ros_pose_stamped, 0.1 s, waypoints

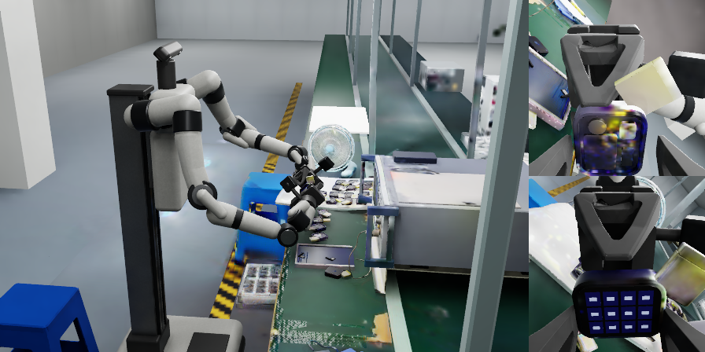R 459 -18 136, 3 100 0, 71 -2 70, 48. L 452 5 142, -3 -100 0, -71 2 71, 50. Camera 480 -1756 828, -9 93 -34, 100 10 0
right_pose: {position: {x: 0.4590, y: -0.0178, z: 0.1359}, orientation: {x: -0.283, y: -0.649, z: -0.656, w: 0.261}}
right_gripper: {position: 0.0476}
left_pose: {position: {x: 0.4516, y: 0.0051, z: 0.1421}, orientation: {x: 0.648, y: -0.279, z: 0.262, w: 0.658}}
left_gripper: {position: 0.0500}

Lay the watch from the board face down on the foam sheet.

right_pose: {position: {x: 0.4587, y: -0.0175, z: 0.1357}, orientation: {x: -0.285, y: -0.652, z: -0.653, w: 0.261}}
right_gripper: {position: 0.0371}
left_pose: {position: {x: 0.4529, y: 0.0054, z: 0.1399}, orientation: {x: 0.653, y: -0.278, z: 0.263, w: 0.653}}
left_gripper: {position: 0.0283}
